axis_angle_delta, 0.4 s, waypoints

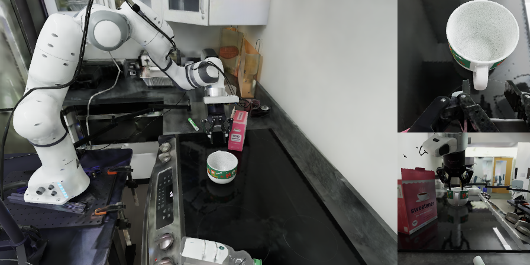R 596 96 112, 1 -58 -81, -100 -1 0, 50. Camera 431 -717 686, 8 84 -54, 100 -10 0

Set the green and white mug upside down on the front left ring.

position: 0.1 -2.4 -8.1; rotation: 0.28 0.20 -0.94 1.4; gripper: 5.0
